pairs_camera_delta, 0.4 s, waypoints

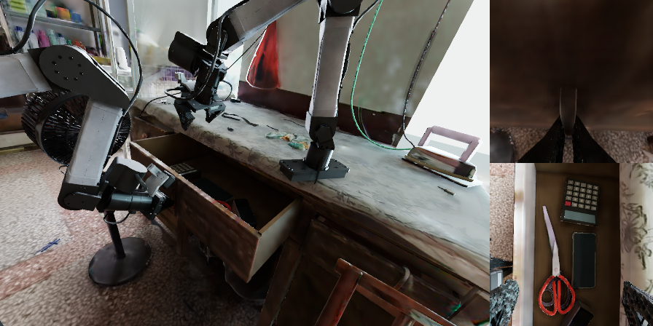R -147 -124 604, -37 60 70, 66 -36 66, 88. L -238 125 626, 45 23 86, 77 38 -51, 9. Camera 498, 15 -88 -44

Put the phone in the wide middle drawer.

R: rotation rx=+0.1 ry=+0.0 rz=+0.0 grip=+1 | L: position x=+110 y=-46 z=+126 rotation rx=+13.2 ry=+7.5 rz=-8.1 grip=-9
